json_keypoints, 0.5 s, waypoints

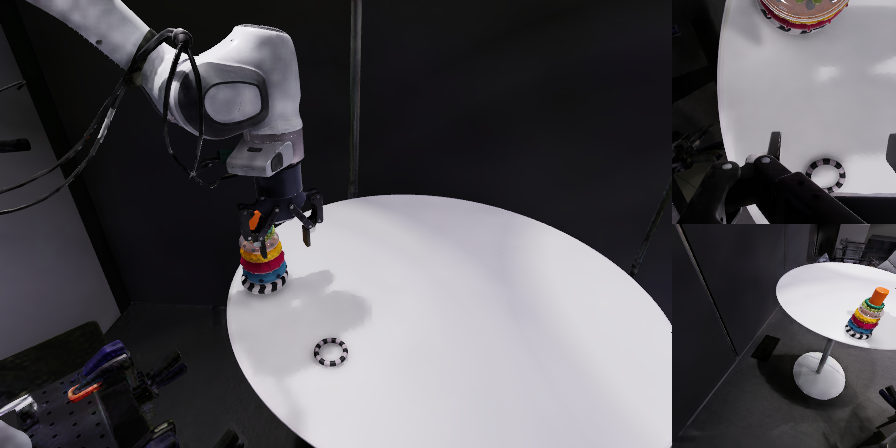R 484 -47 157, 1 1 -100, 95 -30 0, 77. Camera 190 -492 494, 60 64 -48, 72 -69 -2
{"arm": {"points": [482.7, -48.6, 277.2, 437.3, -32.1, 157.1, 529.8, -61.6, 157.3]}}

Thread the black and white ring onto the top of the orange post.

{"arm": {"points": [472.6, -168.6, 160.8, 426.2, -152.9, 41.0, 518.1, -182.5, 40.5]}}
